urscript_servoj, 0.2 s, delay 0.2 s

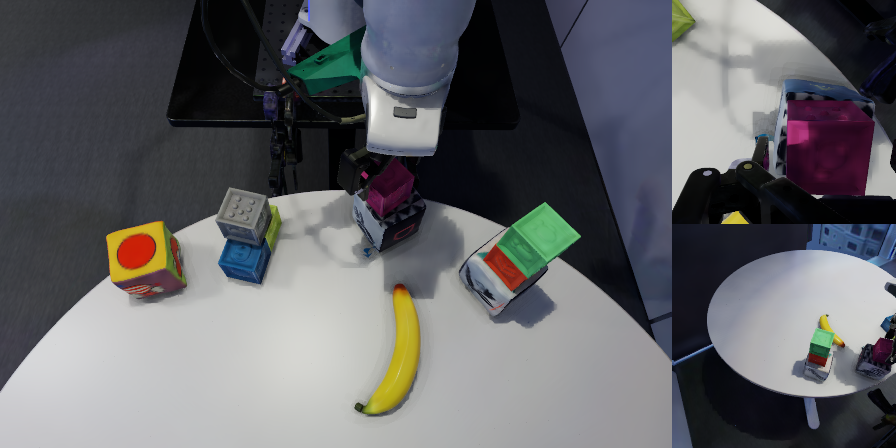R joints 3 2 4 -164 1 165 -32, 351 44 120, -2 0 -100, -63 78 1, 88. Camera 673 -19 615, -45 -1 -89, -2 100 0
servoj([0.0600, 0.0378, 0.0631, -2.8562, 0.0214, 2.8743, -0.5605])
rq_move(0)

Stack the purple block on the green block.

servoj([0.0639, 0.0844, 0.0503, -2.8575, -0.0080, 2.9428, -0.5325])
